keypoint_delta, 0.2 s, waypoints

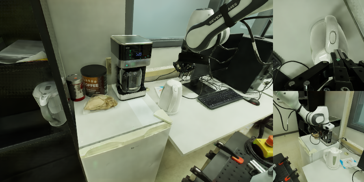R 285 331 693, 3 99 15, -99 0 16, 0. Camera 659, 4 55 84, 100 -7 0

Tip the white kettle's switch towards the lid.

R500503500495499501504499500
